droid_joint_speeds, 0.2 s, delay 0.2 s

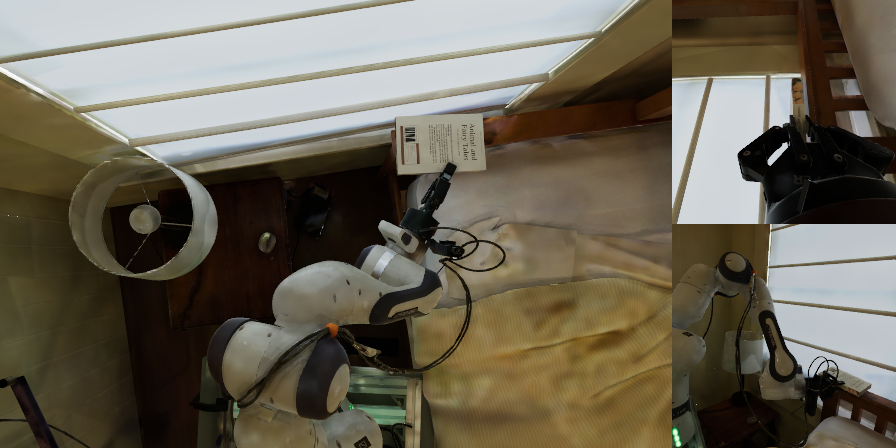R joints 34 34 -50 -143 -165 107 112, 588 -251 143, 90 -43 2, 3 1 -100, 21. Camera 395 -7 1348, 5 0 -100, 6 -100 0

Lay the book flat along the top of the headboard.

[0.25, 0.21, -0.19, 0.00, 0.00, 0.04, 0.26, 1.00]
